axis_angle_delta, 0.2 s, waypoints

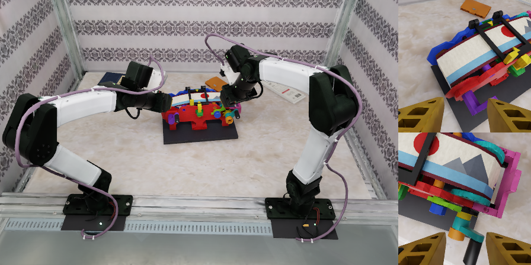R 324 -108 159, 47 20 -86, 45 -89 4, 34. L 300 129 173, 70 -36 -61, -41 -91 7, 36. Camera -534 -14 820, 73 2 -69, 2 -100 0

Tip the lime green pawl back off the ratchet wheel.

right position: 0.2 0.5 0.0; rotation: 0.55 0.62 0.56 2.6; gripper: 3.4
left position: 0.0 0.0 0.0; gripper: 3.6
